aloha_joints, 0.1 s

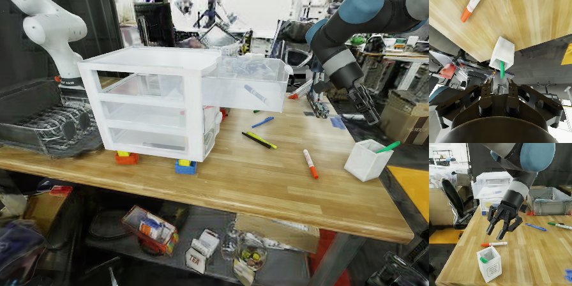R joints -196 -64 96 -77 -112 -33, 425 -78 174, -73 -18 -66, 37 -92 -16, 34. Camera 126 536 423, 76 -35 -55, -41 -91 1
[-3.421, -1.119, 1.668, -1.340, -1.954, -0.576, 0.40]

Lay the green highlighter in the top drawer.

[-3.427, -1.113, 1.700, -1.361, -1.985, -0.592, 0.40]
